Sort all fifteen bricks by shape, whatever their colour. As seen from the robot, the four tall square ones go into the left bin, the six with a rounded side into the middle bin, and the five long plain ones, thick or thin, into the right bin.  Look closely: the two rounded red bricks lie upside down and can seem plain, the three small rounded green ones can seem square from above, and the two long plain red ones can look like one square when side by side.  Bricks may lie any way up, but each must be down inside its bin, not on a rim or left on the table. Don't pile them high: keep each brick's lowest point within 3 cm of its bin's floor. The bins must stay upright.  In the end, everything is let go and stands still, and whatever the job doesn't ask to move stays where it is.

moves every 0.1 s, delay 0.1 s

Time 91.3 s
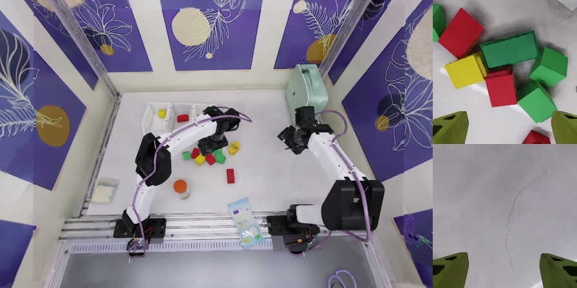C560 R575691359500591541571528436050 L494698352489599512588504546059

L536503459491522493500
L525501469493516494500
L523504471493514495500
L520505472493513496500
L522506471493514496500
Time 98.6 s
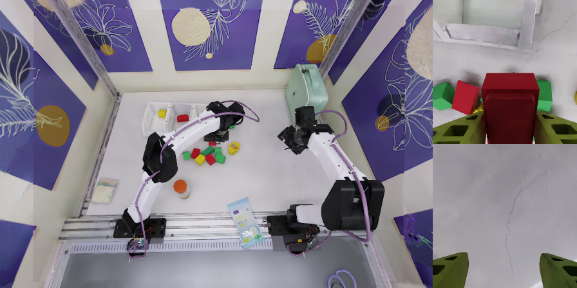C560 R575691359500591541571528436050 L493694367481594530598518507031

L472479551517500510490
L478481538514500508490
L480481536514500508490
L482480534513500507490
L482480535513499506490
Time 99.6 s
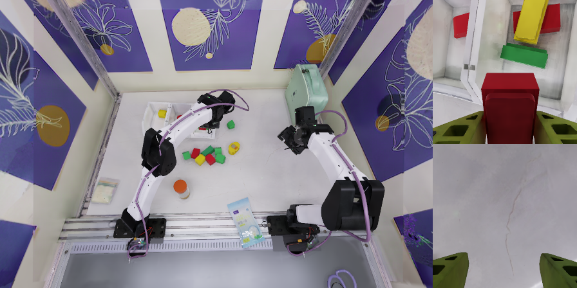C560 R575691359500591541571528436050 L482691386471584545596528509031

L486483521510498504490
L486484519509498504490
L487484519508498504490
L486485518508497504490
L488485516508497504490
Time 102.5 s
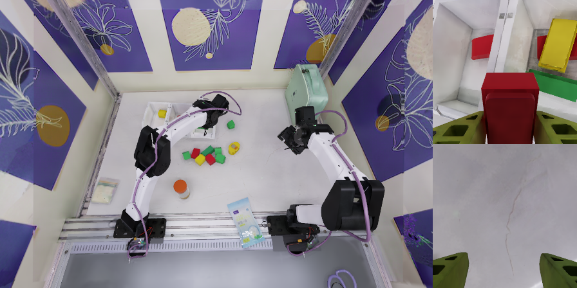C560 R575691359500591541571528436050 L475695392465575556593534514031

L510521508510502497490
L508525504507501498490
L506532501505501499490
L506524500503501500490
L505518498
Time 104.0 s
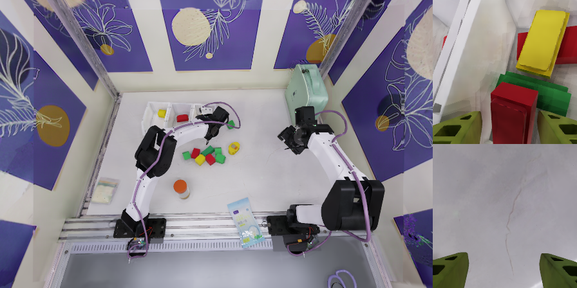C560 R575691359500591541571528436050 L477707395467569565594529516039

L500502499
L500488499
L500474499
L500460499
L501446500
L501438501
L500433499
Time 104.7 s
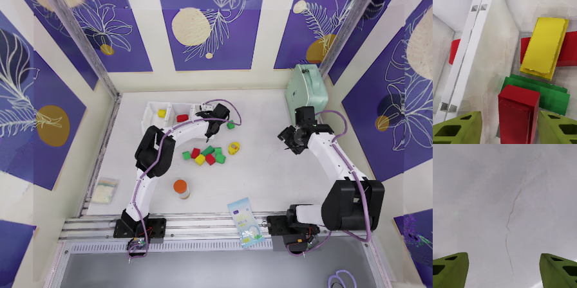C560 R575691359500591541571528436050 L477702395466570563594531515039

L505436492497503498500
L511439486493507498500
L521457477487512497500
L528478470483516497500
L531497465479519498533
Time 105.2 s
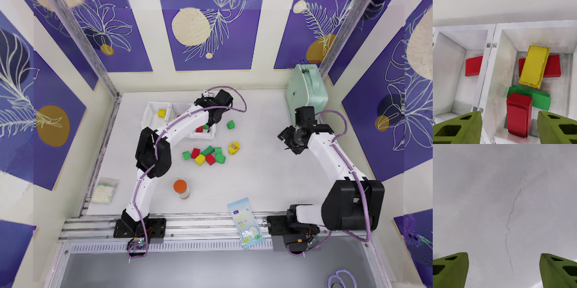C560 R575691359500591541571528436050 L482686395471573562595530508039

L533508464478520498533
L534512466478521497518
L535513467479522496500
L536512468480523495500
L538510468481523493500
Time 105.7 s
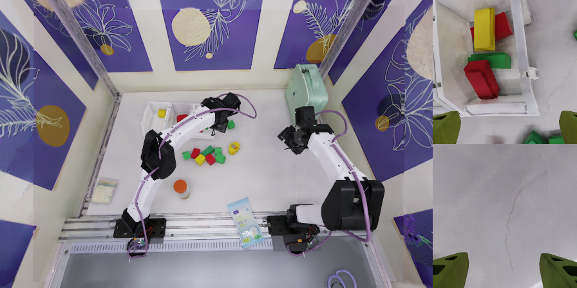C560 R575691359500591541571528436050 L494691383485586548594528478071

L539508469482523492500
L540508468483524491500
L529503476487518493500
L527502477488517492500
L526501479490516492500
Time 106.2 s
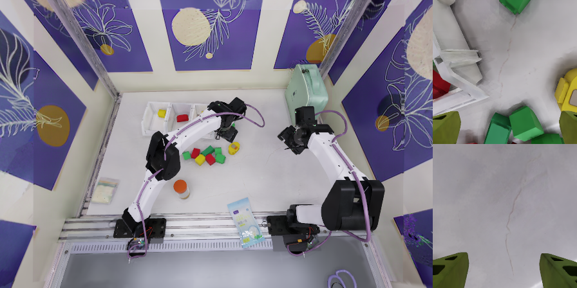C560 R575691359500591541571528436050 L506697374500594533586517452071

L527500479490515492500
L522498482492512493500
L521499484493511493500
L519496486494509493500
L518496488494509493500
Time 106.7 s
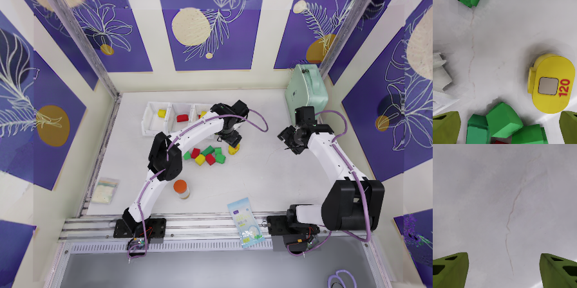C560 R575691359500591541571528436050 L511700369508597524579509439071

L518496488495508493500
L518496489495508493500
L518495490496507493500
L518495490496507493500
L518495491496506493500
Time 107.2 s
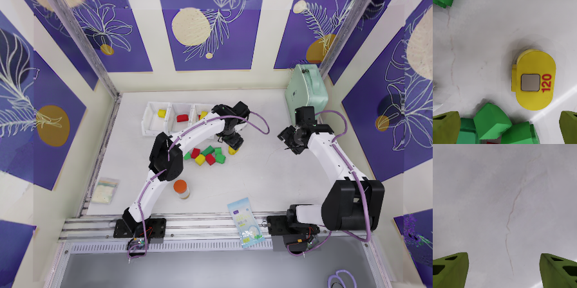C560 R575691359500591541571528436050 L514702366512597519574504433071

L515494493497505493500
L514492495498504493500
L512490496499503494500
L511491496499502494500
L510491496499502495500
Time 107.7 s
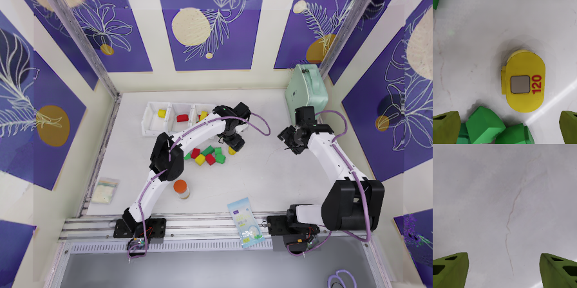C560 R575691359500591541571528436050 L516703365514598517572502430071

L510491496499502495500
L508491496499501495500
L507491498499501496500
L504491500500500497500
L503491501
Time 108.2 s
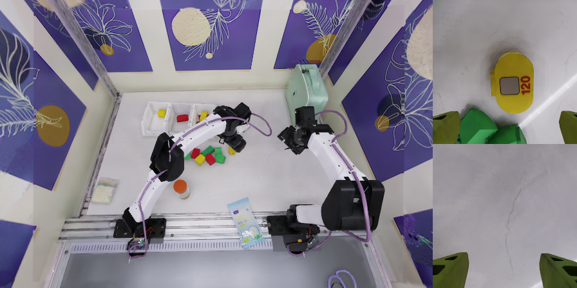C560 R575691359500591541571528436050 L518702364518597515571498429071

L501493501
L500495501
L499496501
L498497500
L498498500
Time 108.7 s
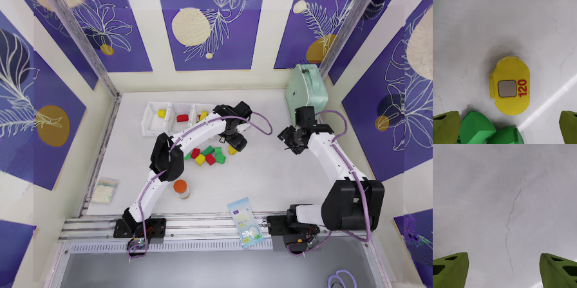C560 R575691359500591541571528436050 L519701364519597516571497429071

L497499499
L498499499
L498499499
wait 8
L504508505502498499500
L509516509503497497500
L509527509503496498500
L510534510503496498500
L509539509503497498500
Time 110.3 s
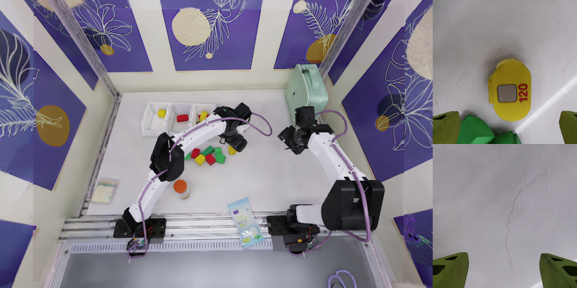C560 R575691359500591541571528436050 L519704364520597516572497431071

L509543508502498498500
L506537506501499500500
L505527505500499501500
L503522504
L501523502499499503500
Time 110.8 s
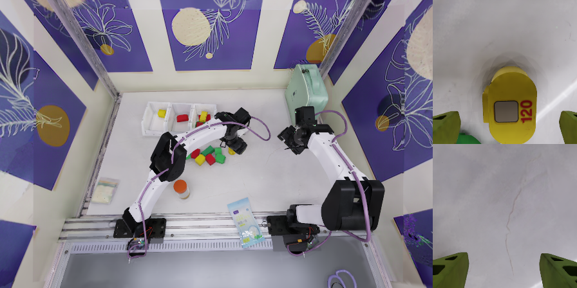C560 R575691359500591541571528436050 L520710365521596517573496431071

L501523502499499503493
L501523501499499503493
L501523501499499503486
L501523501499499503486
L501523502499499503486
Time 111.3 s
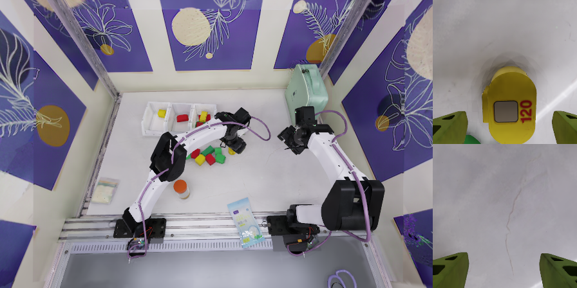C560 R575691359500591541571528436050 L520710365521596517573496432057

L501523502499499503486
L501521502499499502486
L501513503500500501486
L501511502500500501486
L501511502500500501486
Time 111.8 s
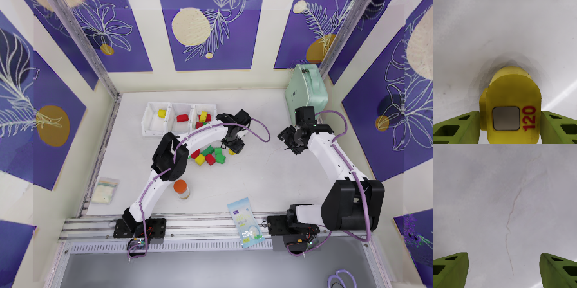C560 R575691359500591541571528436050 L520713365519597516573497432040

L501511502500500501486
L501511501499500501493
L500511501499500501493
L499496500499500501493
L498481499
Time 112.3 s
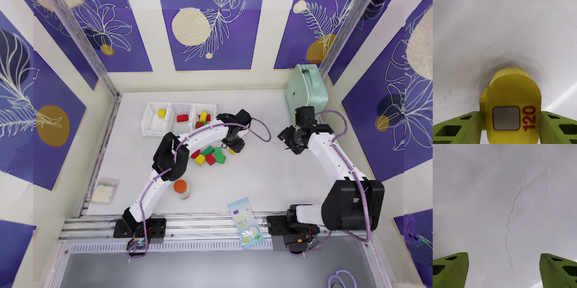C560 R575691359500591541571528436050 L521713366520596518573497432039

L497467498
L495453496
L491443495500501501490
L486441495500502501490
L476448497502504502490
